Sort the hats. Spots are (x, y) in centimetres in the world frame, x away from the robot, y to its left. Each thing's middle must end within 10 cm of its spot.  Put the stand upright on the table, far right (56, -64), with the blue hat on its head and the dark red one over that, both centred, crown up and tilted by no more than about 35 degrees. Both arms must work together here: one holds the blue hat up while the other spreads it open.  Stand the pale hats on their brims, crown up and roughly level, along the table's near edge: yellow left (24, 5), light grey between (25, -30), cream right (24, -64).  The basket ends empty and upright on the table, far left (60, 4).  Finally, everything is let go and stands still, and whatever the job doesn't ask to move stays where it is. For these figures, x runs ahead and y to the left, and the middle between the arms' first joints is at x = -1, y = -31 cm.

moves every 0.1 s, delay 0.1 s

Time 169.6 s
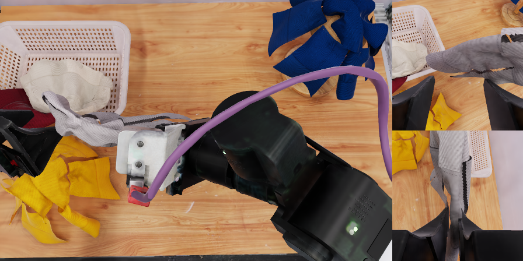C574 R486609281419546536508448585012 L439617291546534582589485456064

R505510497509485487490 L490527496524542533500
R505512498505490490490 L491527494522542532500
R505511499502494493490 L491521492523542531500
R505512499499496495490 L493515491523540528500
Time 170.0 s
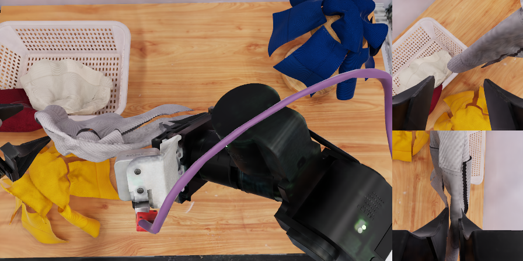C574 R487608281418548530492438578012 L433623293560538570566525430064

R505511499498498496490 L494516489521537524500
R505511499498499496490 L497516487516532519500
R505511499497499496490 L499514487513528515500
R504510499497499496490 L502510487510523510500
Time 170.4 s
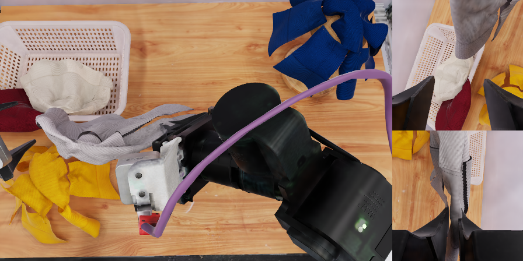C574 R487608281418549529490437577012 L429626293568545558531554422064

R503508500498499497490 L503508488507518506500
R501505500 L505506489503512501500
L507503491500508497500
L507502493498505495500
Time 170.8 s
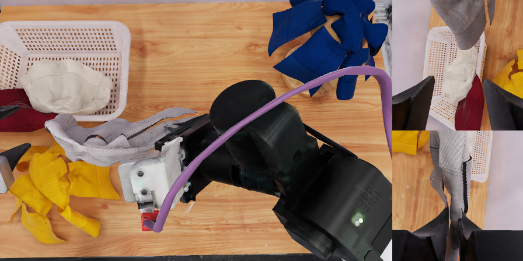C574 R488611281419552528487439578012 L428628291571549551512564424064

L506502494497503494500
L506502495496502493500
L505502496496501494500
L504501497497501495500
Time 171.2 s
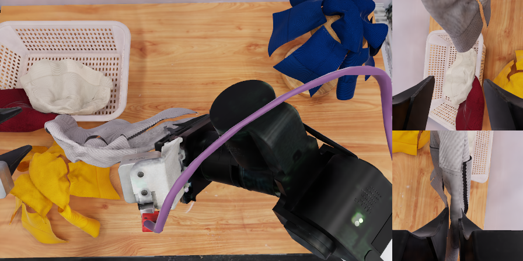C574 R488611280419552527487439578012 L429628290573548549510564423064

L503500498498500497500
L501500499
hold
hold
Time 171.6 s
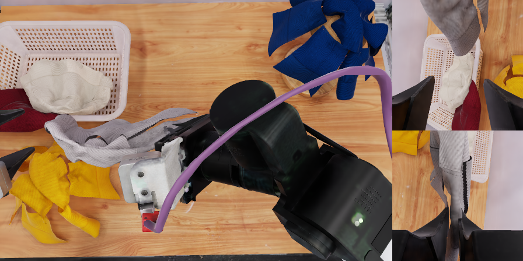C574 R488611280419552527487439578012 L430628290575546548512562422064

hold
L508506503
L517512507
L527519511
L532522514
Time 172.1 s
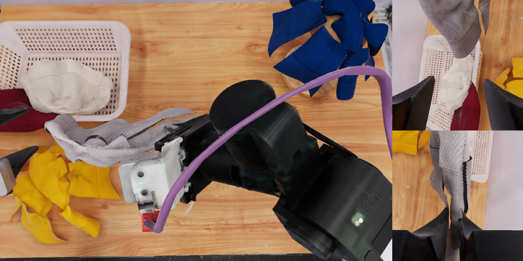C574 R488611280419552527487439578012 L432630291576545547512561422064

L527519519502498503500
L522517523502496503500
L515514522503495503500
L512512520503495503500
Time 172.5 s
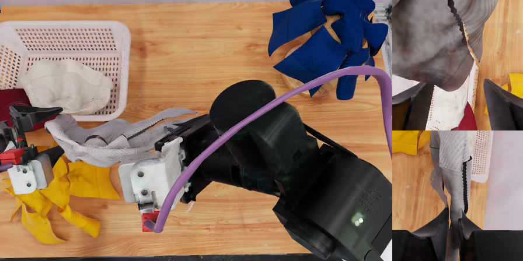C574 R488611280419552527487439578012 L443636294578545544510560420064

L505507515503495503500
L501503511503495503500
L499502507502496503500
L499504504501497503500
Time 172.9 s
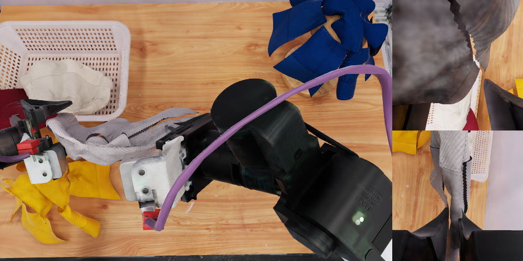C574 R488611281419552528487439578012 L445637297577545546512561421064

L500504503501498503500
L500504502501498504500
L499504502501498503500
R499499499 L499503501501499503500
